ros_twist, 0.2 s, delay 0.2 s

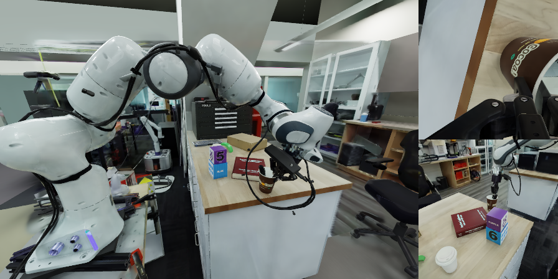R 698 -64 93, -5 38 -92, -9 92 38, 9. Camera 214 -476 455, 35 89 -28, 93 -37 -2

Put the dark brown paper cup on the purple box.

twist: {linear: {x: -0.005, y: 0.049, z: 0.014}, angular: {x: 0.00, y: 0.00, z: 0.00}}
gripper: {position: 0.009}
